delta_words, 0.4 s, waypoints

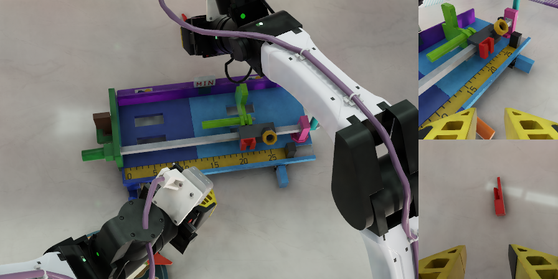R 16 769 546, -38 75 54, 91 22 34, 33. L 17 765 255, 63 39 67, 73 0 -68, 22. Camera 859, 4 91 41, 100 -4 0

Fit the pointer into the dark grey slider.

R left 1 down 34 away 21 tipaway 10 ccw 3 tipright 6 open 1 L close 1
